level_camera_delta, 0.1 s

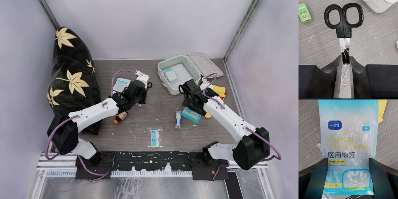R 231 797 420, 30 84 46, 85 -1 -53, 74. L -47 782 493, 34 60 73, 92 -5 -38, 14. Camera 947, -2 86 51, 100 2 0

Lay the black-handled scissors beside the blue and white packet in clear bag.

R469475597503456508460 L550500433500524501486
